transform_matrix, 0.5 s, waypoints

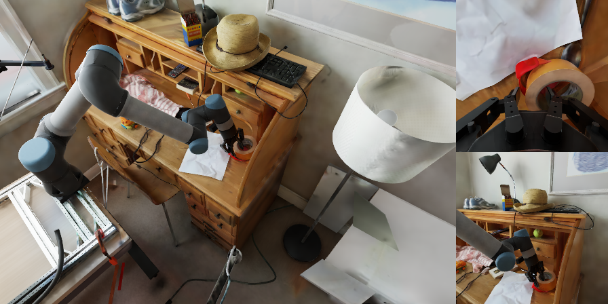R 596 -500 52, 7 -38 -92, 98 -12 13, 47. Camera -41 -915 1024, 49 36 -79, 59 -80 0
matrix: 0.162 0.984 0.072 0.596 0.915 -0.122 -0.384 -0.500 -0.369 0.128 -0.921 0.052; gripper: 0.047

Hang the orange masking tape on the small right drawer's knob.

matrix: 0.162 0.984 0.072 0.594 0.915 -0.123 -0.384 -0.503 -0.369 0.128 -0.921 0.051; gripper: 0.000
